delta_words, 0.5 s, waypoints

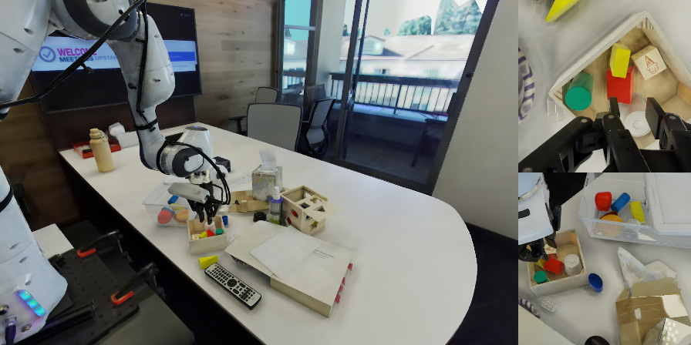R -198 548 755, -2 100 0, -91 -1 42, 31. Camera 647, 0 43 90, 100 1 0

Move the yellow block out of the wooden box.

R right 9 down 4 away 4 tipaway 1 ccw 1 tipright 1 open 1
